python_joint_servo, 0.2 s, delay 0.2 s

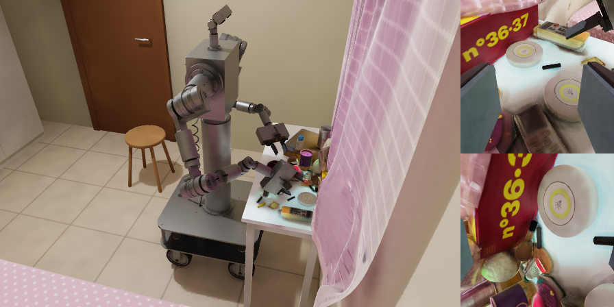R joints 122 -56 7 98 -15 -42 -17, 453 -239 112, 70 37 -61, -54 -28 -79, 80. L joints -73 -113 122 -100 166 -42 -133, 361 -38 162, 52 -74 -41, -82 -58 0, 44. Torso joints 32. Base. Camera 462 -1510 1138, -20 80 -56, 97 24 0
right.servo_j([2.128, -0.974, 0.126, 1.717, -0.258, -0.731, -0.289])
right.gripper.move(0.080)
left.servo_j([-1.279, -1.967, 2.138, -1.738, 2.890, -0.731, -2.315])
left.gripper.move(0.044)
torso.move(0.032)
base.move(0.000, 0.000, 0.000)

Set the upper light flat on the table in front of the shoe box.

right.servo_j([2.128, -0.933, 0.126, 1.816, -0.234, -0.785, -0.310])
left.gripper.move(0.045)
